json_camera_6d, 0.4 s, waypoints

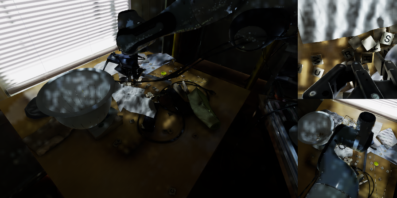R -90 -100 901, 0 75 66, -88 -32 36, 29. Camera 542, 1 -75 -66
{"arm": {"position": [-0.090, -0.100, 0.901], "rotation": [-0.480, 0.578, -0.661, -0.877, -0.316, 0.361], "gripper": 0.029}}

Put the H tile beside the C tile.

{"arm": {"position": [-0.092, -0.099, 0.902], "rotation": [-0.482, 0.575, -0.661, -0.876, -0.321, 0.360], "gripper": 0.029}}
